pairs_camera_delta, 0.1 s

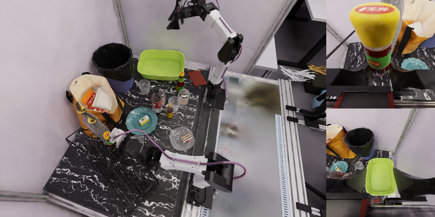R 37 -522 978, -96 5 28, 11 -85 52, 86. L -239 167 767, -89 -26 39, 43 -77 48, 51. Camera 972, 0 -52 -86

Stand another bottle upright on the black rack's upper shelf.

R: position x=+0 y=+0 z=+0 | L: position x=+1 y=+10 z=+17 rotation rx=-0.6 ry=+1.8 rz=-0.5 grip=-41
